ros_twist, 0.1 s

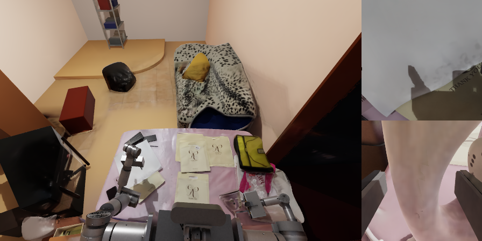R 223 -311 96, -15 93 -33, 99 16 0, 46. L 460 426 104, 1 2 -100, 1 -100 -2, 80. Camera -58 43 1238, 68 4 -74, 6 -100 0

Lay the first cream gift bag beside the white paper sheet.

right_twist: {linear: {x: 0.057, y: -0.420, z: 0.146}, angular: {x: 0.02, y: 0.01, z: 0.03}}
right_gripper: {position: 0.047}
left_twist: {linear: {x: 0.000, y: 0.000, z: 0.000}, angular: {x: 0.00, y: 0.00, z: 0.00}}
left_gripper: {position: 0.080}
